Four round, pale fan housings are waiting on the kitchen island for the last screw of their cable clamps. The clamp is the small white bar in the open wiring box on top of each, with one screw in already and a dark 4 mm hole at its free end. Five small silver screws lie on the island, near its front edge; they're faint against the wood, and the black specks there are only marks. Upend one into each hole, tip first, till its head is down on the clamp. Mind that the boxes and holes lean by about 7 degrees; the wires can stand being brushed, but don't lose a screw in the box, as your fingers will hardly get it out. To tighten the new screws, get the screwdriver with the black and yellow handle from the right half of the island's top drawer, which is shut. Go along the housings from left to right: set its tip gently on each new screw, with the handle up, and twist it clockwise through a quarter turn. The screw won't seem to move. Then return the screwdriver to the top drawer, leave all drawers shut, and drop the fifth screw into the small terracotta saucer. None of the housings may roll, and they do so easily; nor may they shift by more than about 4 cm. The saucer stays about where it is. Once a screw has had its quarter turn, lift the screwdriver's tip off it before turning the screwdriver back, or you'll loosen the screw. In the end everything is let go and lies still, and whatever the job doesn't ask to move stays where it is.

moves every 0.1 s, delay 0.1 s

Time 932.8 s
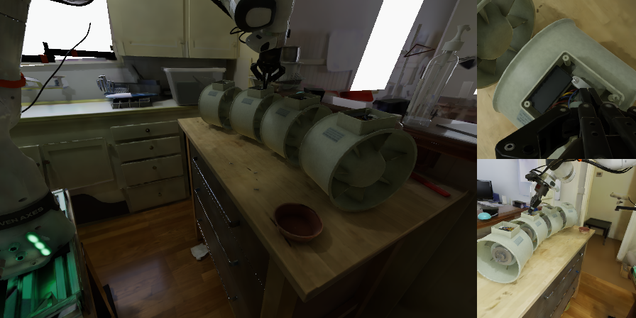C527 R527523456499584554599509487005e421464365

R503499503505497516496
R503498503503498512496
R503499503502498508496
R502498502501499506496
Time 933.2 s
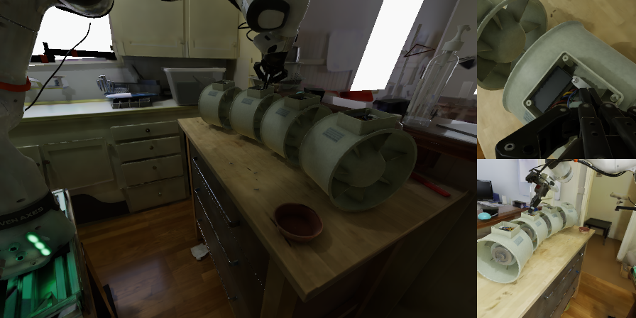C527 R528523456489581557597521490005e427468365

R501498501500500505496
R499498500499500505496
R499498500499500504496
R499499500499500503496
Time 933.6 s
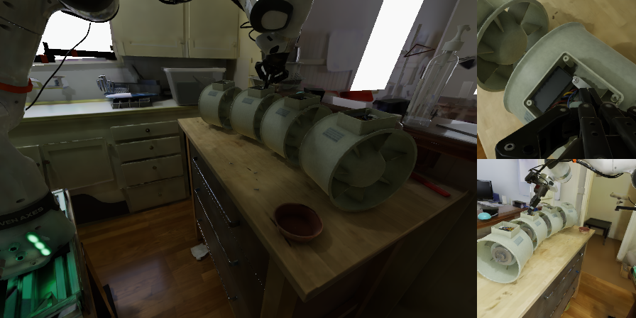C527 R528523457486580558597523491005e429470366

hold
hold
hold
hold
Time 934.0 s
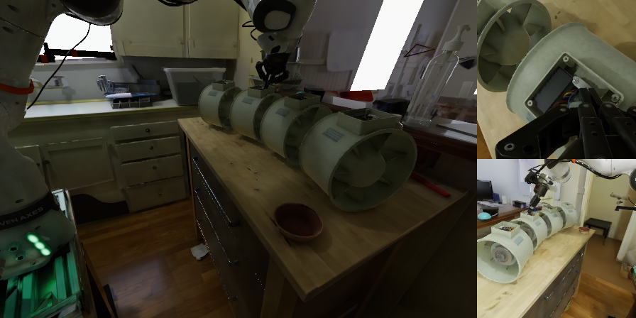C527 R528523457484580558596526491005e430472366

hold
hold
hold
R500499500500500500514
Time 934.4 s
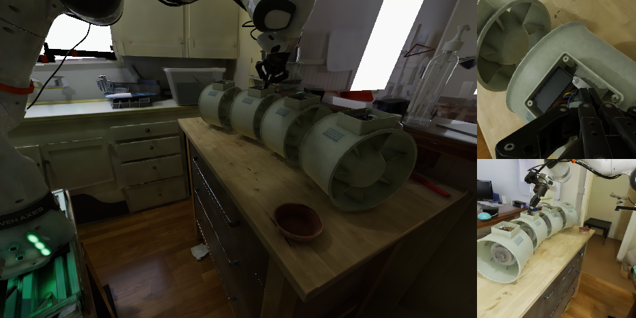C527 R528523457484581557596525491005e431472366

R500499500500500500506
R500499500500500500505
hold
R501501498
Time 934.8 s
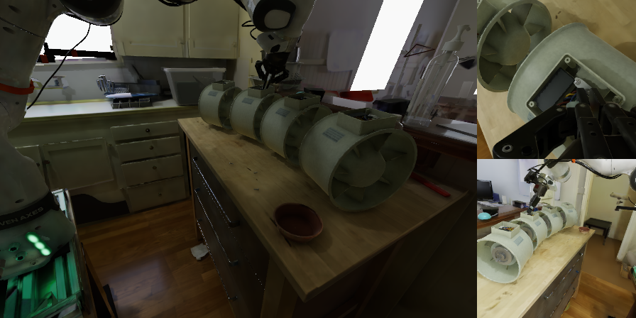C527 R528523457484580557596525491010e431472366

R501501498
R501501498
R501501498
R501501498
R501501498
hold
R500499499
R499497499
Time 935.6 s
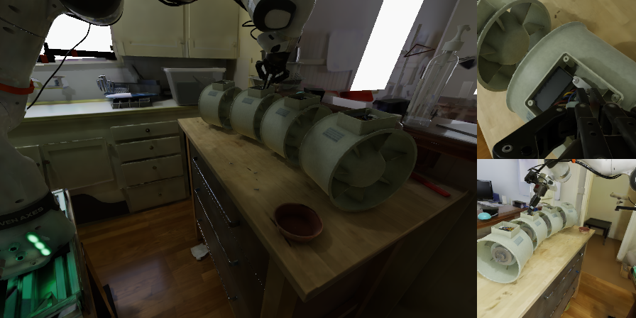C527 R528523457485581557596525490010e431472366

R499493499
R499489498
R501485493
R504483488
R505485487
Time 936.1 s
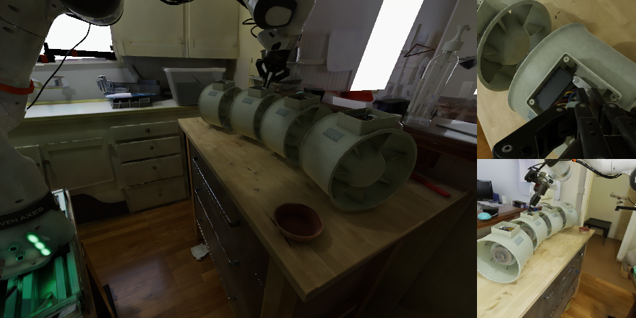C527 R528521456485581557596525490010e431472365

R505487487
R503491492
R501495497
R500497500
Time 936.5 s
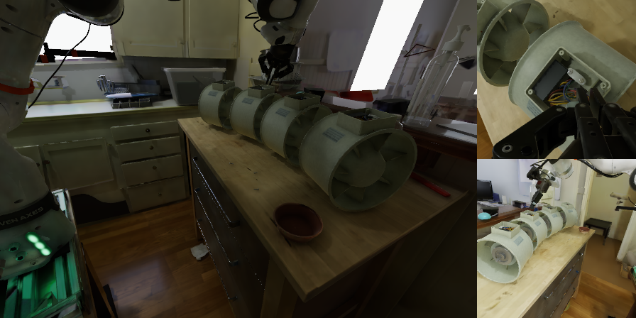C527 R530518452485581557596525490010e431472364

R499498501
R499498501
R499498501
R500498501
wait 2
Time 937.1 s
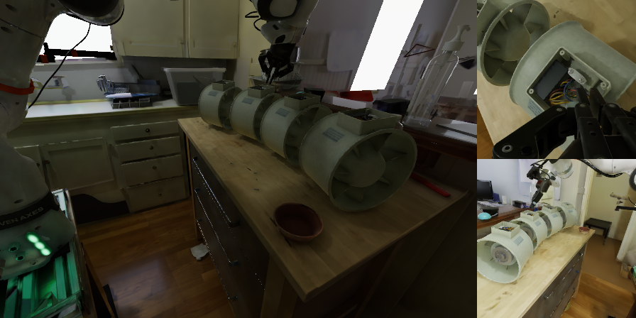C527 R530517452484581557596525490010e431472364

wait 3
R498497499
R496493497
R492485490498498498510
R488477483497497496510
R482468471494494494508
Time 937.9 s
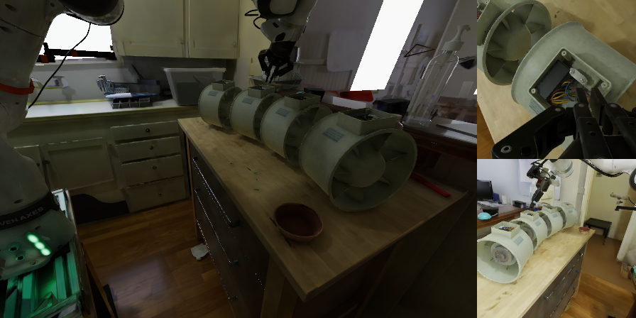C527 R529516452485581556597525491016e431471364

R478463462492491491500
R475468455489488489500
R474475452488486487500
R472489454487485487500
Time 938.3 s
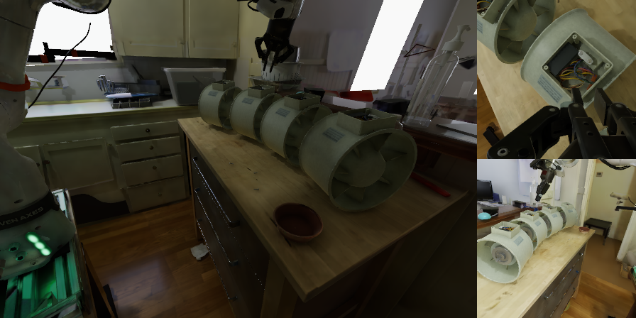C527 R526505442488587548599515496021e426466361

R471499456487484487500
R469510460487483487500
R468516462487483487500
R470523465487483486500
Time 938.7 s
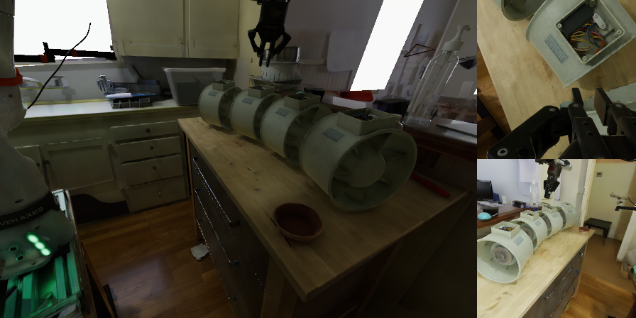C527 R521503431493594535600505507021e419460359

R470528467488482485500
R470534469488482485500
R469538469488481485500
R468541471487480485500
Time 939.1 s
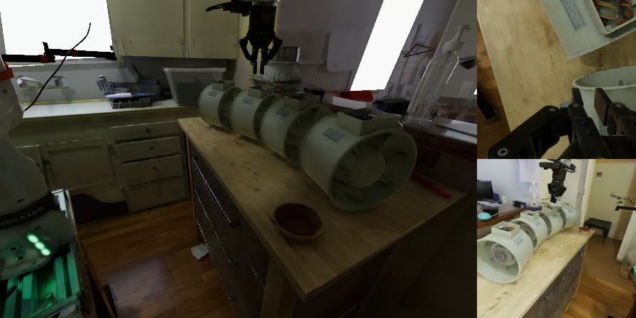C527 R516510422503598518597493524021e408453355

R467544472487480485500
R467546475487479485500
R468547476487478485500
R472535482491483489500
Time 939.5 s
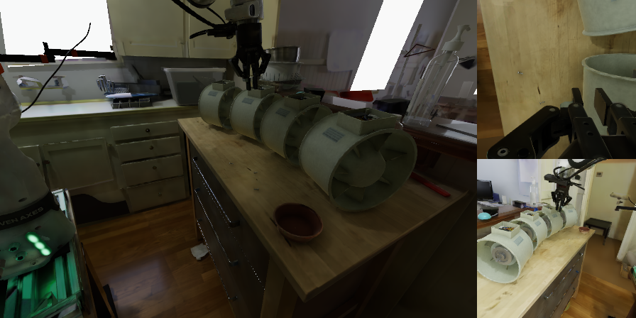C527 R512522415515599504590485542021e398449351

R473534483491483490500
R475535483490482489500
R475539483488480488500
R474543484487479488500
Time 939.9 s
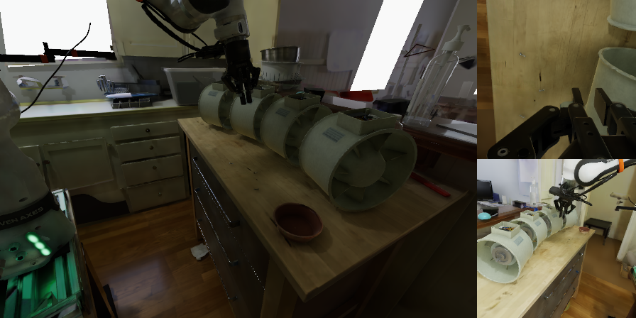C527 R508532410525597495581482555021e393447349

R474542485487478488500
R474540485488479488500
R475537486488480488500
R475535486488480488500
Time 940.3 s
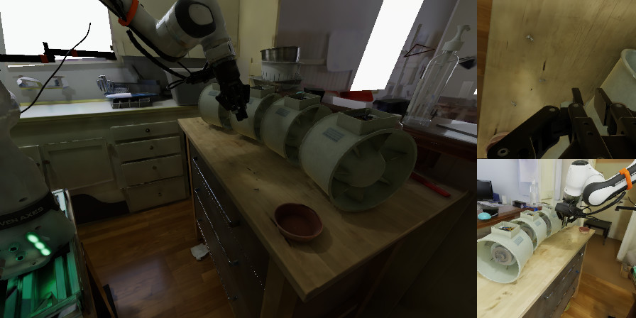C527 R505544406539591486567483572021e390446347

R477531486487480489500
R478529486487481489500
R480525485487481489500
R481523486487480490500
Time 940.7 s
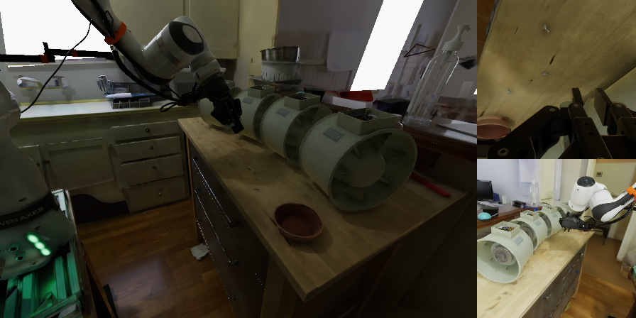C527 R503552402553582479552488585021e389446347

R482522487488481491500
R482520488490484493500
R482518491492487496500
R483517494495489498500
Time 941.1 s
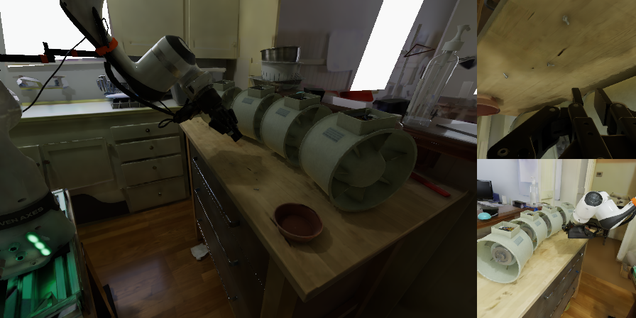C527 R503557399566572477538495592021e389446347

R484516495496491499500
R485517496497491500500
R485517497497493501500
R485519498498494502500
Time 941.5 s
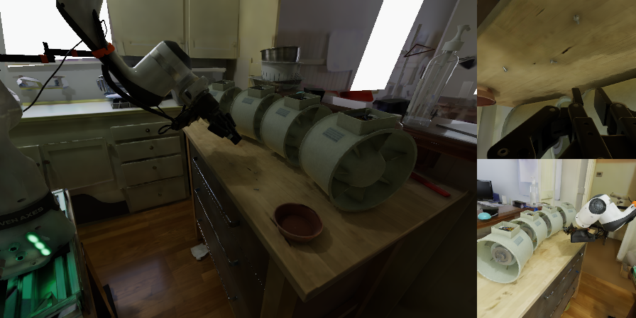C527 R503559397571567477532498595021e389446347

R485520498499495503500
R486519498499495503500
R485517498499495504500
R485514499500496504500
